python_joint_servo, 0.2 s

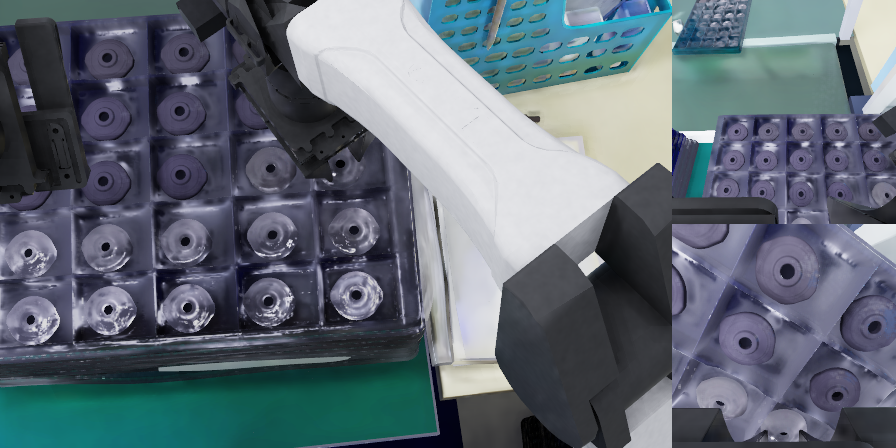R joints 31 125 112 -73 4 1, 347 -13 186, 11 -1 -99, 50 -87 7, 27. L joints -1 71 72 -41 -1 1, 337 211 334, 77 1 -64, -1 -100 -3, 73. Camera 97 19 848, 29 -3 -96, -11 -99 0
right.servo_j([0.545, 2.173, 1.956, -1.266, 0.070, 0.019])
right.gripper.move(0.027)
left.servo_j([-0.009, 1.244, 1.264, -0.718, -0.020, 0.020])
left.gripper.move(0.073)

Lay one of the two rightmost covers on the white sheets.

right.gripper.move(0.025)
